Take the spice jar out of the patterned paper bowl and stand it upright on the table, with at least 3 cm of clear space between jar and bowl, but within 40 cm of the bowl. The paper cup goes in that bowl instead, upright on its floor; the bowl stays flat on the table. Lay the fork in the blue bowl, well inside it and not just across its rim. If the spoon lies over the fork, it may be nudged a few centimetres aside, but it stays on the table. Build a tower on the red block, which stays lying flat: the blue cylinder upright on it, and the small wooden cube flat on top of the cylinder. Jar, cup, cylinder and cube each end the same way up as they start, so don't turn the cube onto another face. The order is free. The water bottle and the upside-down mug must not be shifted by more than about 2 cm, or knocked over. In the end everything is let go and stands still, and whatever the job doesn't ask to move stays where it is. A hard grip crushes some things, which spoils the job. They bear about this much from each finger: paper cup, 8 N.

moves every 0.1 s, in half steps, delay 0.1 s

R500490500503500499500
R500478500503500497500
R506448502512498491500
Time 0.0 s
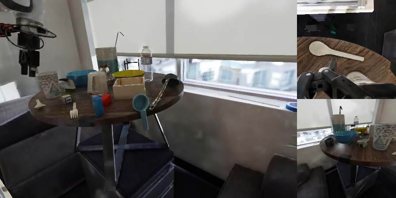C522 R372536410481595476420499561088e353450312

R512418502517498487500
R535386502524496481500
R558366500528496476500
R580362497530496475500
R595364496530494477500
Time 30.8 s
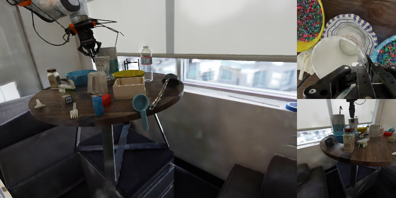C522 R425532471521598501403520489007e378456355

R511530500505502493500
R513528500505504493500
R512528502505504493500
R512524502505504491500
R512524502505504491500
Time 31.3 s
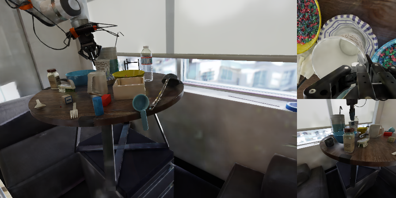C522 R425535470520598500403520488007e378456355

R512526502505504491500
R509524503505504493500
R509518503505502493500
R511514504507502494500
R511510504507502494500
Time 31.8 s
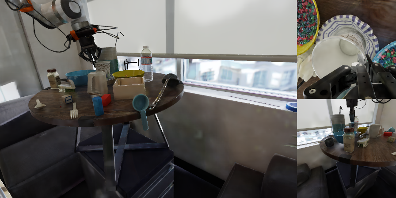C522 R425538470521598500403521488007e378456355

R512510502507504494500
R510510502505504493500
R507508498504502495500
R503504499
hold
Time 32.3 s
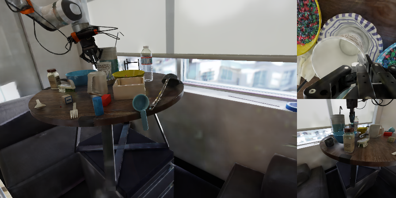C522 R427539471523597502403523490007e378456355

R497496497
R498494495
R497494497
R499496497
hold
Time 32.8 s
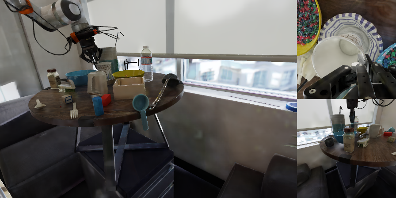C522 R427538471523597503403524490007e378456355

hold
hold
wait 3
R500502500500500500524
R500502500500500500524
R500502500500500500521
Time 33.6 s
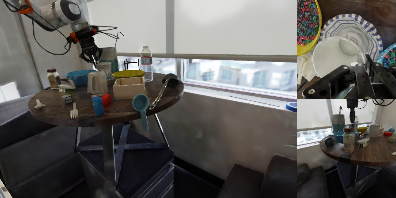C522 R427539470523597503403524490018e378456354

R499502502500500500512
R501500503
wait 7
R497490501
R496480501
R487448500
R480418497
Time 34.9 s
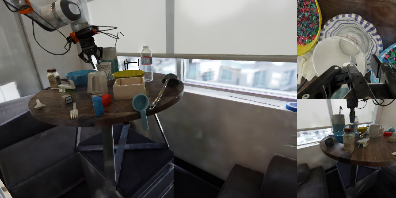C522 R426538471523597503403524490030e378455354

R481422463497498501500
R482438432496496505500
R485460407495494507500
R487482391494490511500
R489496379493488512500
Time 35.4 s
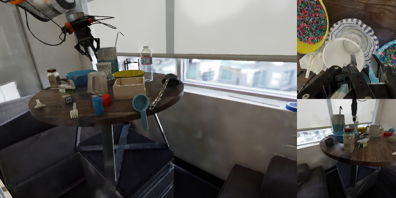C522 R426527465525597504404525490030e374453348

R490502375493488512500
R488504400496490511500
R485502401498490510500
R485504401500488511500
R486504393500486513500
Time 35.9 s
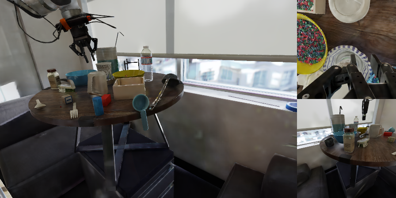C522 R426527446521598501403521485030e368450335

R489502413502488511500
R489500413503488510500
R488500410503488510500
R487502402504488512500
R486502421505490510500
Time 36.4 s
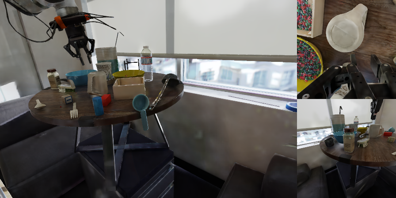C522 R427528431517599500403517480030e363449324

R486500416505488510500
R485500412505488510500
R486502403504486512500
R485500420502488511500
R484500415502488511500
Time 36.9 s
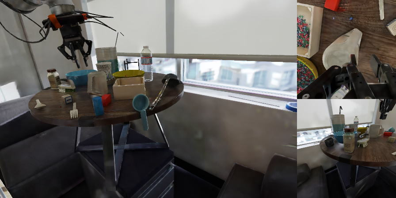C522 R429529416515599500404514476030e357450313

R482500410502488513500
R481500399502488513500
R481498418504488512500
R481508418504488512500
R480518416502486513500
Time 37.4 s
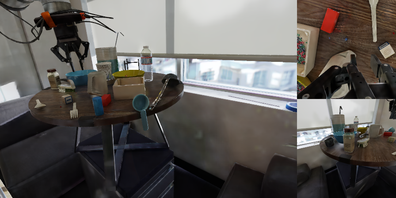C522 R429529402512599500404511473030e353452305

R481530408502486513500
R482524427502488511500
R483538436502488511500
R484552445502486511500
R487564448501486509500
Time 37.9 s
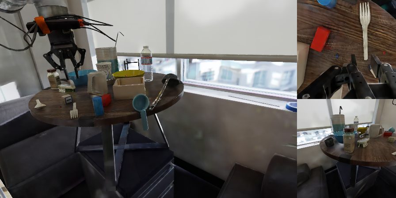C522 R428536389505600499405505468030e349455297

R494556459502488507500
R498550471505488504500
R499542480505488504500
R499538485506490502500
R500532487504490501500
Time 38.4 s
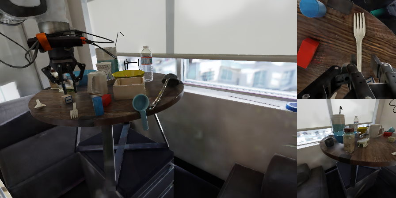C522 R427547383502600498406501465030e349455296

R502526490504492501500
R501520492504492501500
R502512494504492501500
R503512497504492501500
R505512498504492501500
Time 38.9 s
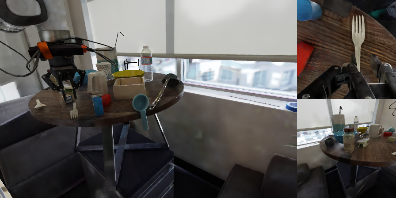C522 R427551382501600498407500463030e349455295

R505516498504492501500
R505516498504494501500
R504512499504494501500
R506506500504494501500
R506500500504494501500
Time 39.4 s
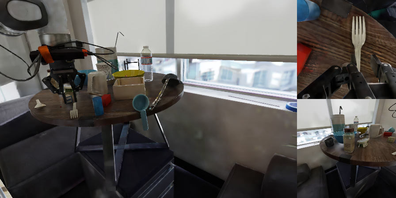C522 R426554381501600498407500462030e349455296

R506498500504494501500
R506498500504494501500
R506498502504494501500
R504498501
hold
